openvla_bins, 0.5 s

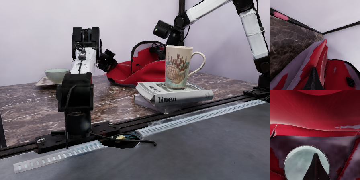R 132 -104 1183, -29 81 51, 72 -17 68, 0. L -96 -136 1278, 58 16 80, 48 -86 -18, 0. Camera 269, -1 -97 -25

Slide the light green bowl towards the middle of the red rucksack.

127 125 139 128 129 128 0 128 128 128 128 128 128 0
